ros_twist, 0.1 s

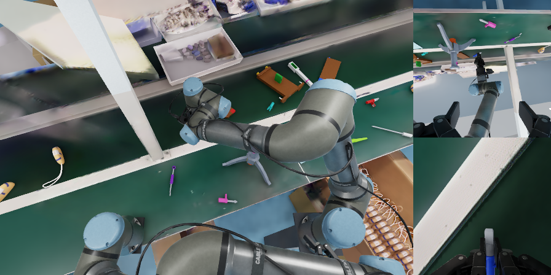R 490 96 30, -1 1 -100, 52 85 0, 15. L -50 -188 297, 82 49 -30, -48 87 11, 88. Camera -80 39 1008, 46 1 -89, -1 -100 -2

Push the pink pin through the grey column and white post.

right_twist: {linear: {x: -0.135, y: 0.004, z: 0.154}, angular: {x: 0.00, y: 0.00, z: -0.50}}
right_gripper: {position: 0.000}
left_twist: {linear: {x: 0.000, y: 0.000, z: 0.000}, angular: {x: 0.00, y: 0.00, z: 0.00}}
left_gripper: {position: 0.088}
